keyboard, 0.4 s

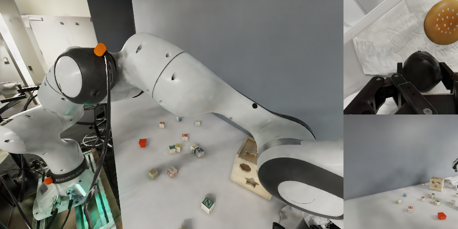R 268 460 122, -1 100 -1, -82 0 58, 54. Camera 513, -2 45 89, 100 4 0

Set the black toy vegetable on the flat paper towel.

> f13 x40
